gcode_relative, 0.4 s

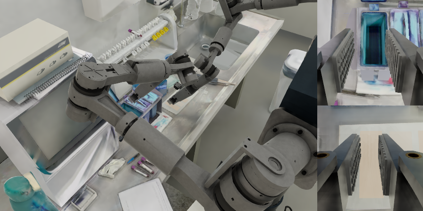R 478 -110 41, 57 -4 -82, -9 -100 -1, 16. L 504 116 237, 57 0 -82, 0 -100 0, 28. Camera 15 649 961, 39 -55 -73, -82 -58 0

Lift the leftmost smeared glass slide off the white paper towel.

T1 G91 G1 X4.0 Y-2.2 Z-7.7 A0.1 B0.0 C0.1 S0.0
T2 G91 G1 X0.0 Y0.0 Z0.0 A0.0 B0.0 C0.0 S28.1
